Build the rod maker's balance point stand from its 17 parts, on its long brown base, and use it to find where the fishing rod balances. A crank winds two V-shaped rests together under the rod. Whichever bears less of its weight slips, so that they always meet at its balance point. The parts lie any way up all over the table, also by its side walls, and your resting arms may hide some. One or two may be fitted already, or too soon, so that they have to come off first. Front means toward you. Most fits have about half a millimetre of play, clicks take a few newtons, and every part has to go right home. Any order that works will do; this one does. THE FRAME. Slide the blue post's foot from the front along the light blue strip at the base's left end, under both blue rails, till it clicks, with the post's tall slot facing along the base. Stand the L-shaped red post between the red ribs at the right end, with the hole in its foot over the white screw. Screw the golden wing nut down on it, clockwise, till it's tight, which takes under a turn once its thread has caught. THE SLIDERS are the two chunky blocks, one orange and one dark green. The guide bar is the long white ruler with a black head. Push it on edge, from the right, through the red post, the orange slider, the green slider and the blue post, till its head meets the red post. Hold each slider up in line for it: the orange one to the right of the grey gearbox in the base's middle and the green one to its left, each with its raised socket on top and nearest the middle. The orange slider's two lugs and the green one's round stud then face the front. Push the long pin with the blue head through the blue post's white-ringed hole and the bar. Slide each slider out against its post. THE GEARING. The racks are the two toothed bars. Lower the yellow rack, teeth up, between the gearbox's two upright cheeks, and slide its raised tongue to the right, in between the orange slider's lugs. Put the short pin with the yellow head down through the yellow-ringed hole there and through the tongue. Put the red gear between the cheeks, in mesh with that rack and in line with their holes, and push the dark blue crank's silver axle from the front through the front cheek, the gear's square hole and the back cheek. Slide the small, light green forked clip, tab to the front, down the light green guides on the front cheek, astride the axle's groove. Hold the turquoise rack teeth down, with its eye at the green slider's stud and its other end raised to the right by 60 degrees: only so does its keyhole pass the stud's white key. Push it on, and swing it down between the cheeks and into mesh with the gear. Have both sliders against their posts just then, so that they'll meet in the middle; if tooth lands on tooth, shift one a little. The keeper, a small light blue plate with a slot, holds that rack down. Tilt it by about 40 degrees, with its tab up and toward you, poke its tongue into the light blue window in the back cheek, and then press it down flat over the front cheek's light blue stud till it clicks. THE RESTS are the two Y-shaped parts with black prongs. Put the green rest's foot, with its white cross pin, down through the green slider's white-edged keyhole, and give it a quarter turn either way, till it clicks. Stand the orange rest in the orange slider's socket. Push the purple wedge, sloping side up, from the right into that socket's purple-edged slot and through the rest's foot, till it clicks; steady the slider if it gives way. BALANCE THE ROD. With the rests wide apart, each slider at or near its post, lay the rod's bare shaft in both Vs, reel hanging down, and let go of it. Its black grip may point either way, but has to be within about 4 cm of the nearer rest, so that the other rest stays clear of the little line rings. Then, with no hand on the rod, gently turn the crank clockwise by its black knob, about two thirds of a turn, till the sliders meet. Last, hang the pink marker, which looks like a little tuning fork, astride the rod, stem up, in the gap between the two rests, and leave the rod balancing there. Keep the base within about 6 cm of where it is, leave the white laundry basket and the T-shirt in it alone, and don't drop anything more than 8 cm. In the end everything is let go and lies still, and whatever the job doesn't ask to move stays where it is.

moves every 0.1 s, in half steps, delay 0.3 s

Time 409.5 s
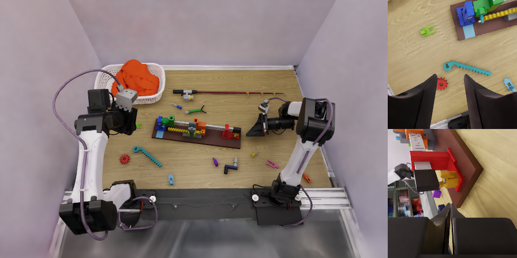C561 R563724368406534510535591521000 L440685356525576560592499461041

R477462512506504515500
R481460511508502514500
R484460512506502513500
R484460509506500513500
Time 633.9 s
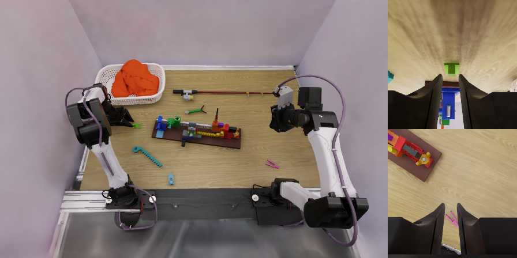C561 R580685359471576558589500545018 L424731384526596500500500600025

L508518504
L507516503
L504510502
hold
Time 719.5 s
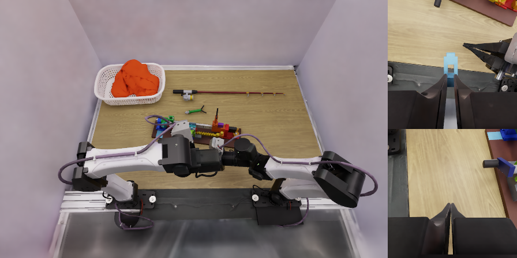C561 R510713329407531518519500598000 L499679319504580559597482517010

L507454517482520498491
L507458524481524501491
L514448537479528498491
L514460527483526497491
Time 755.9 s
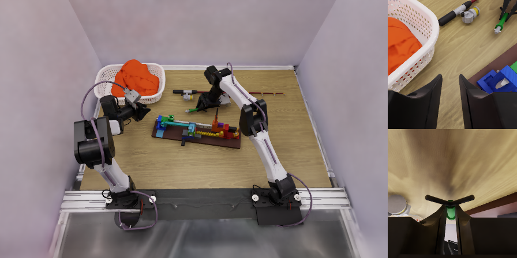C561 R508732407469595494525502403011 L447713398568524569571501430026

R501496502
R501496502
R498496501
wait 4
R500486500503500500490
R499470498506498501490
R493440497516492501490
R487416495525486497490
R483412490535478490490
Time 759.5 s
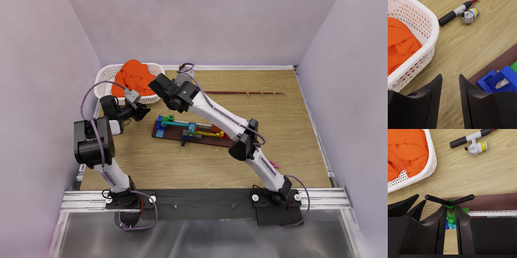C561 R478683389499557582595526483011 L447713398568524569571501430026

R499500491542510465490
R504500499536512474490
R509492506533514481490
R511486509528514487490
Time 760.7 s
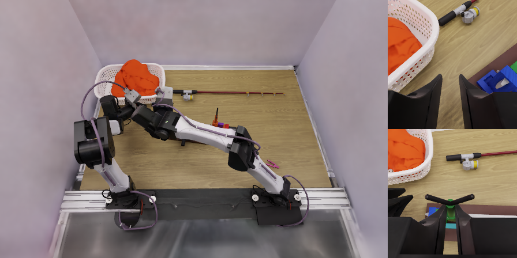C561 R474689381509532594599501490011 L447713398568524569571501430026

R513488508512508496490
R511490509512510496490
R511490509512508496490
R512492506509508496490
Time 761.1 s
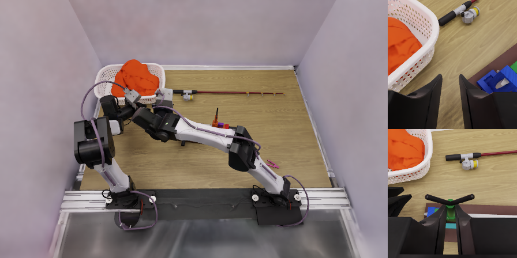C561 R474690381509531594599500490011 L447713398568524569571501430026

R509496506508506497490
R507496503505504497490
hold
hold
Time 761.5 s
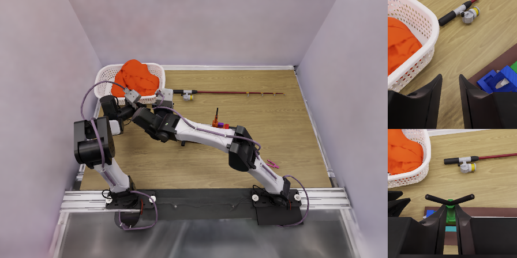C561 R475689382512527595599500487011 L447713398568524569571501430026

R500506500
R499506498
R499506498
R499506498
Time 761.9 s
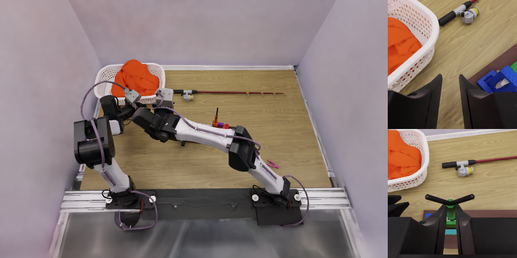C561 R475688382514525596599500486011 L447713398568524569571501430026

R499506498
R500504500
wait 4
R498506501
R498510501498500501490
R497514502
R497514502
R497518502
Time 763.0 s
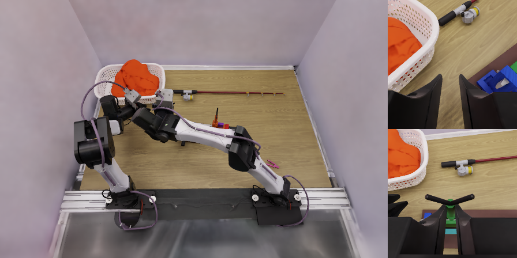C561 R476689382514526596599499486011 L447713398568524569571501430026

R497520502
R497520502
R498522504
R500518503
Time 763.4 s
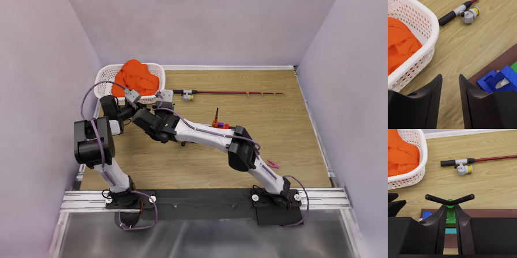C561 R476691382514526596599498486011 L447713398568524569571501430026

R500512503
R500504503
R500504503
R500504503
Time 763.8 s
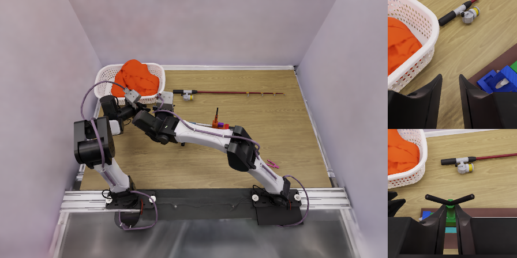C561 R475693382514526596599499486011 L447713398568524569571501430026

R500504503
R501504504
R500504503
R500504503
R500504503
R500504503
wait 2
R498508501
R498514501
R498518501
R498522501
R498522501
R498522501497500500490
R498520501
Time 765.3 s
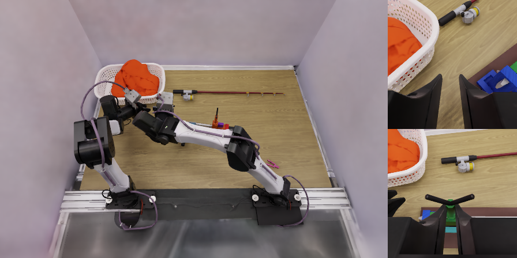C561 R475694382513526596599499486012 L447713398568524569571501430026

R499522498496498498490
R499526498495498496490
R499532498494498495490
R499530498494498495490
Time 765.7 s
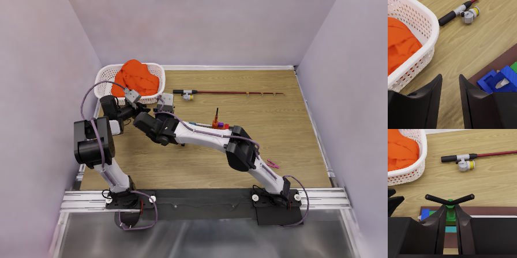C561 R475695382513526596599499486012 L447713398568524569571501430026

R498528497497498495490
R498528497497498495490
R499528498497498495490
R500528500497498495490
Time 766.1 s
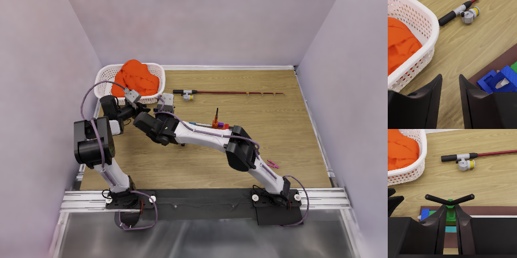C561 R475696382513527595599499487012 L447713398568524569571501430026

R499528498495498493490
R498528497495498493490
R499526498495498493490
R499526498495498493490
R499526498495498493490
R498524497495498493490
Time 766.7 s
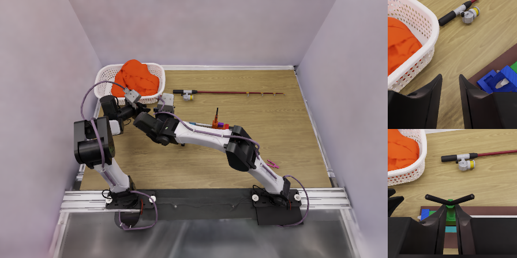C561 R475696382513526596599499486012 L447713398568524569571501430026

R499524498497498495490
R500522500497500495490
R500522500497500495490
R499522498497498495490
R499522498497498495490
R499522498497498495490
R499522498497498495490
R500522497497498495490
R499522498497498495490
R500518500498492497490
R498512501499486498490
R497512500498472497490
R496512501497460495490
R494512502495452493490
R491512504494446492490
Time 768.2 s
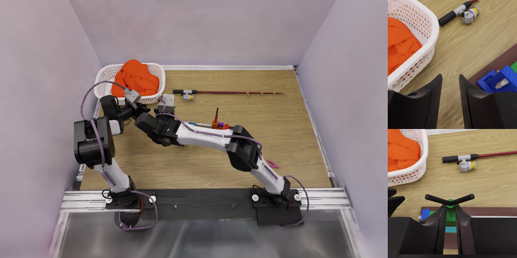C561 R476696382510524596599501490011 L447713398568524569571501430026

R490512503496446488490
R490514500496444488490
R492514499496444488490
R493516497496444488490
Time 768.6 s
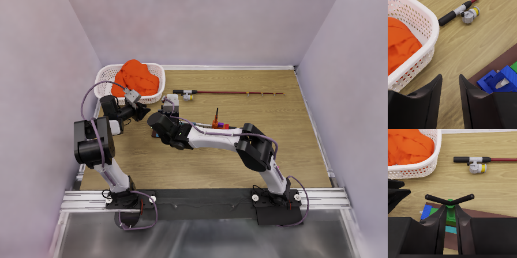C561 R476696382489525596599503511012 L447713398568524569571501430026

R493516497496446488490
R495518496496446488490
R495518496497446490490
R497518495496446491490
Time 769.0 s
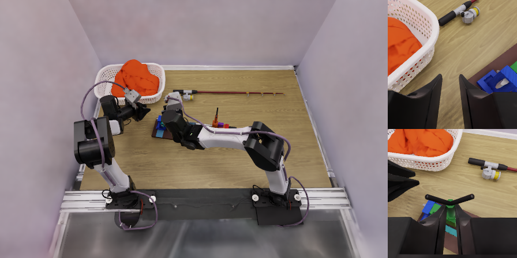C561 R475696382469525592595501532011 L447713398568524569571501430026

R498518494496446491490
R498520494496448491490
R499520491497448492490
R499520488499448491490
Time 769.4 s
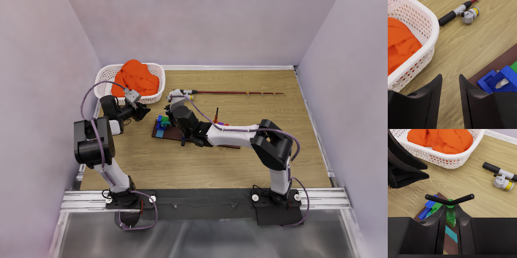C561 R474696382448526581584500554012 L447713398568524569571501430026

R500520486499446491490
R500520486499446491490
R500520486499446491490
R500520486500448490490
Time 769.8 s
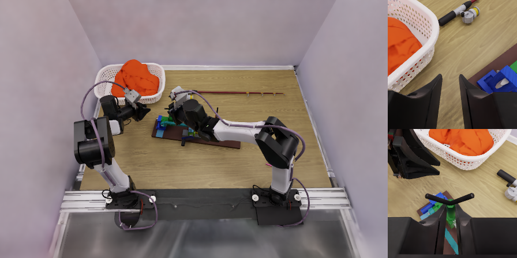C561 R474696382428526564567501575012 L447713398568524569571501430026

R500520486500448490490
R500518486499450488490
R499518488499450488490
R501518487497450490490
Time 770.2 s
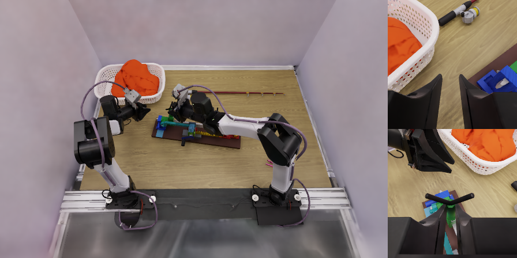C561 R474696381414525544546501589012 L447713398568524569571501430026

R502518489497454490490
R501518487499458491490
R501516487500472490490
R503516490500486490490
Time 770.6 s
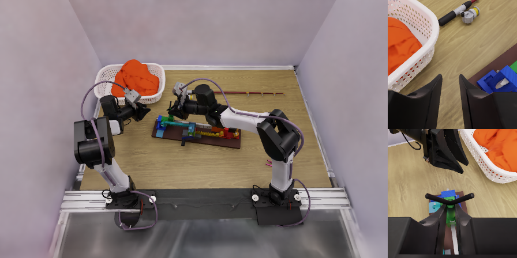C561 R473696381406525521522502597012 L447713398568524569571501430026

R505516494500496490490
R506516498497500490490
R504516499496502491490
R504516499496502491490
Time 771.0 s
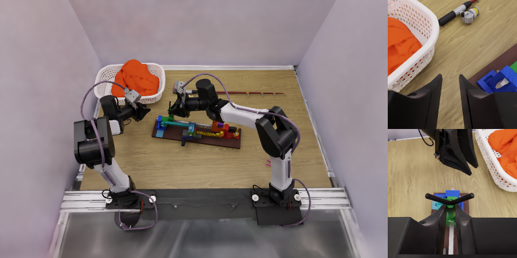C561 R473696380404525510511500599012 L447713398568524569571501430026

R504516499496504491490
R506516501494504492490
R504514499495504493490
R504512499495504493490
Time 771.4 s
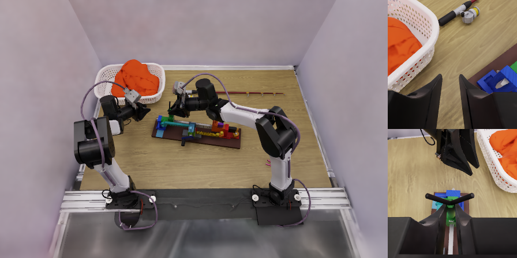C561 R473696380404526509509499600012 L447713398568524569571501430026

R504512499497504495490
R504512499497504495490
R504512499497504495490
R504512499497502495490
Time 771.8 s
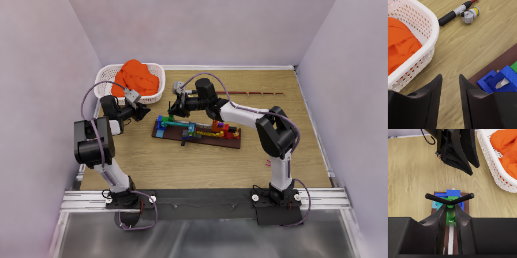C561 R473696380404527509509500600012 L447713398568524569571501430026

R504512499
R504512499
R504512499
R504512499
R503506500499502498518
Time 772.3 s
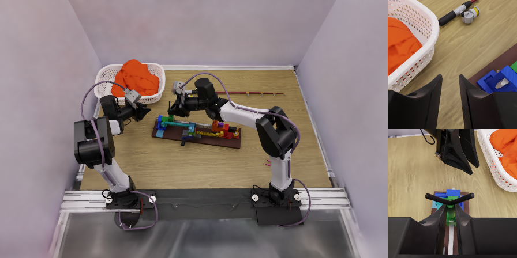C561 R473696380404527509510500600012 L447713398568524569571501430026

R501500502501500502518
R500500500501500502516 L502484499
R486456508513496515500 L503466500
R480434510518494522500 L510438497497496502500
R480434510518494522500 L519410496497494502500
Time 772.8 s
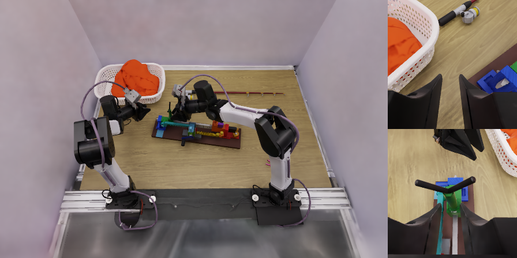C561 R476703379407536509512506599028 L447713398568524569571501430026

R480434510518494522500 L524400495498492504500
R489428508518494522500 L528406485495490503500
R494422509518496522500 L529426472488486501500
R501420509517496520500 L531434464484482502500
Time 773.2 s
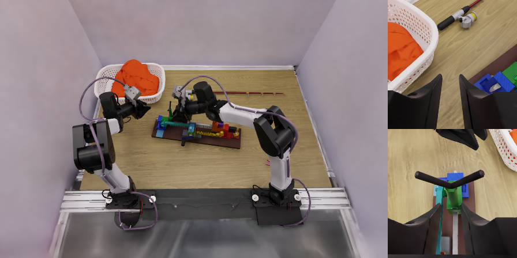C561 R476705379407537509513506599028 L450703398568524569571503430026

R503418508517496520500 L521448471486484500500
R513412511518496519500 L519448464487482502500
R519406513520494520500 L516452454487480502500
R526396519522494521500 L524450441487478502500
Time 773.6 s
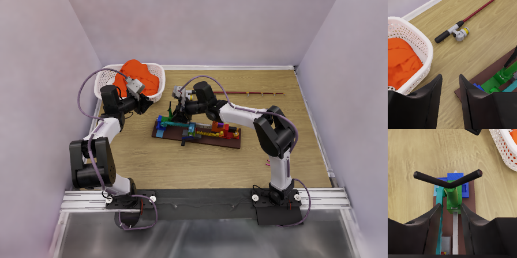C561 R476705378408537509513507599028 L456691394565527571573503432026

R518388522526494523500 L520454452491482501500
R519388540531492522500 L511464446491478501500
R523394557534492520500 L505478438490476503500
R529398575534490517500 L509478423487474502500
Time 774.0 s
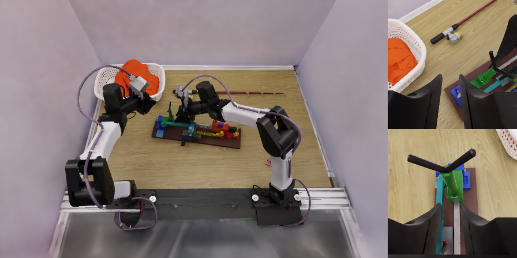C561 R482705379409541509514510598028 L461682387561529573576502435026

R519396572536492519500 L505484435491478501500
R516408577536490516500 L495510430488476501500
R517434576533488511500 L485538427484472502500
R523446587531486510500 L486552412481470501500
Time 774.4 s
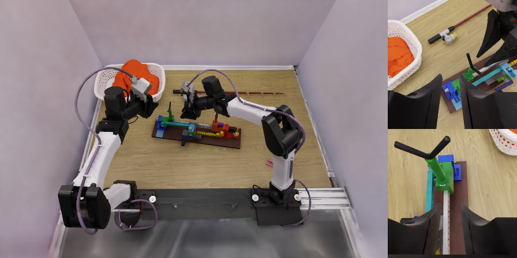C561 R488701386410542511515507599028 L464674377556529577580504440026

R516444574530488511500 L489538429487476502500
R524446579530488511500 L478544442490474500500
R523444577531488510500 L469562453490472500500
R527446589533486511500 L471580445490472500500
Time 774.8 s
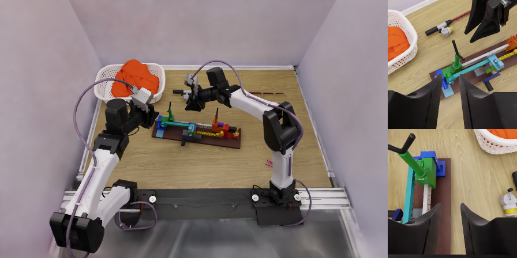C561 R494703395412546511514503599028 L465675364551531581584503446026

R517446572531488512500 L478566459490478500500
R528452574529488514500 L478544476496480501500
R531454574530486511500 L478538493496482501500
R534452586531486512500 L480552497494484502500
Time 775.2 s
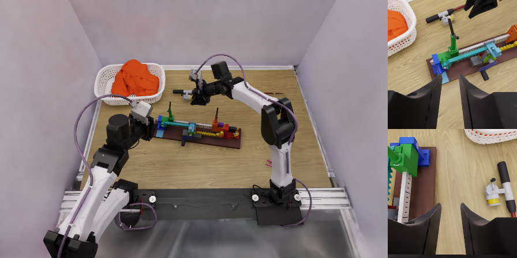C561 R500705404414550511513501599028 L463683356544532584588501453026

R524448571532486514500 L485542496496488501500
R533456567529488514500 L489522498499490498500
R535458566529486514500 L492510503500492500500
R541458579532486514500 L493510505500494500500
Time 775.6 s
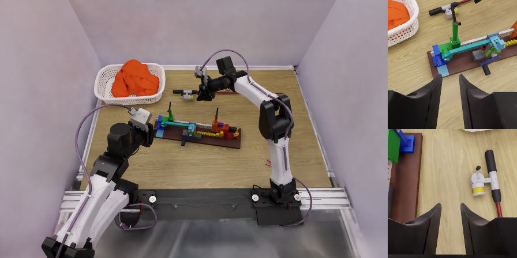C561 R507708412416553510511499599028 L461687354540533586590501457026

R528456566530486515500 L495510503
R538462564528488515500 L495510503
R540464563528486515500 L495508503
R548466571530486515500 L497500502
